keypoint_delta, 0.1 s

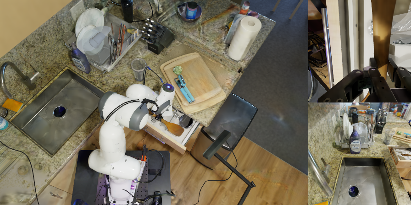R 51 1512 651, -10 99 -11, 58 14 80, 23. Camera 1482, 0 89 45, 100 -1 0

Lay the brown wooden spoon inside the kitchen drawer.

R509550500516503516489496479
